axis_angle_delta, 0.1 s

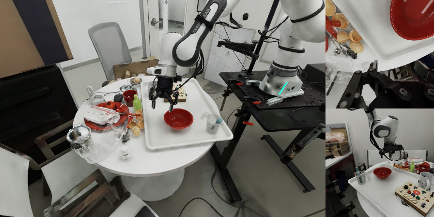R 663 148 155, 15 37 -92, -91 41 2, 76. Camera 707 723 636, -7 -77 -63, -100 9 0

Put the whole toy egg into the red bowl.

position: 5.3 0.3 -1.9; rotation: -0.40 0.03 -0.91 10.5; gripper: 7.7
